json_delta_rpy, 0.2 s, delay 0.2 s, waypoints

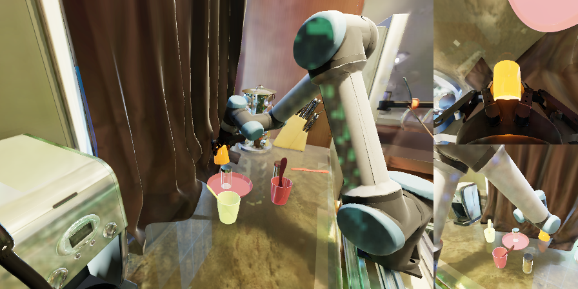R 641 -223 71, 34 -21 -92, 51 86 -1, 60. Camera 213 622 504, 44 -81 -39, -88 -48 1

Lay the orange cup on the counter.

{"arm": {"position": {"x": -9.2, "y": 0.2, "z": -14.9}, "rotation": {"roll": 0.7, "pitch": 0.6, "yaw": 0.3}, "grip": 0.24}}
